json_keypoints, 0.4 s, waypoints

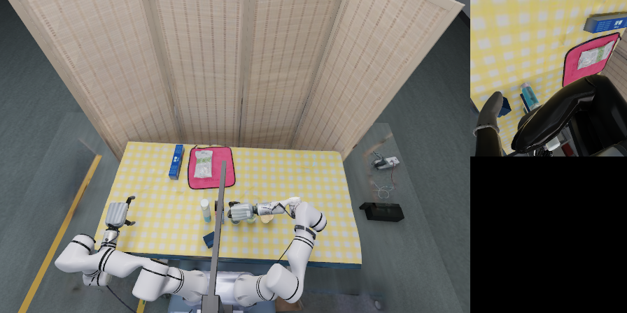R 371 -40 188, 43 24 -87, -48 88 0, 46, tips -15 95 124, -25 132 136, -30 87 92, -42 91 72, -59 88 68. L 297 436 273, 46 -44 -77, 88 10 47, 99, tips 11 66 139, 22 155 138, 32 82 94, 39 80 74, 53 87 60. Camera -103 -29 1418, 54 1 -84, 6 -100 3
{"right": {"points": [319.1, -68.4, 292.6, 386.6, -68.6, 188.1, 355.4, -11.0, 188.4], "thumb": [-14.8, 94.9, 123.9], "index": [-25.5, 132.4, 136.5], "middle": [-29.9, 86.7, 92.1], "ring": [-41.7, 91.5, 71.5], "little": [-59.0, 88.1, 68.2]}, "left": {"points": [240.9, 489.5, 365.2, 349.0, 442.3, 301.5, 244.4, 430.0, 245.2], "thumb": [10.9, 65.9, 138.7], "index": [21.8, 155.3, 138.2], "middle": [31.9, 81.5, 94.0], "ring": [38.8, 80.3, 74.0], "little": [53.1, 87.1, 59.7]}}

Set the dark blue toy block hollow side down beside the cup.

{"right": {"points": [292.5, -68.1, 312.5, 363.9, -73.9, 208.6, 327.0, -5.3, 208.6], "thumb": [-15.2, 93.3, 125.5], "index": [-25.5, 134.4, 136.8]}, "left": {"points": [241.1, 489.5, 365.3, 350.4, 442.5, 302.2, 243.0, 429.8, 244.6], "thumb": [10.9, 66.3, 138.6], "index": [21.9, 155.0, 138.3], "middle": [31.9, 81.5, 93.9]}}
